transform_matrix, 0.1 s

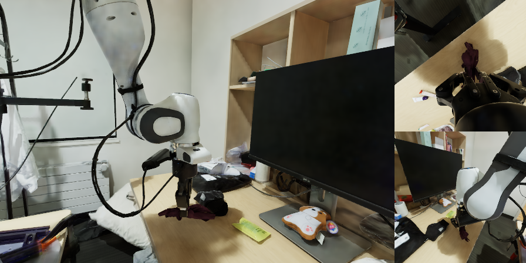R 457 57 63, 1 1 -100, 56 83 2, 27. Camera 241 -441 387, 45 88 -15, 89 -45 2
matrix: -0.826 0.563 0.012 0.457 0.563 0.826 0.010 0.057 -0.004 0.015 -1.000 0.063; gripper: 0.027

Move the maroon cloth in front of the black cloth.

matrix: -0.659 0.752 -0.002 0.462 0.752 0.659 -0.002 0.070 0.000 -0.003 -1.000 0.065; gripper: 0.000
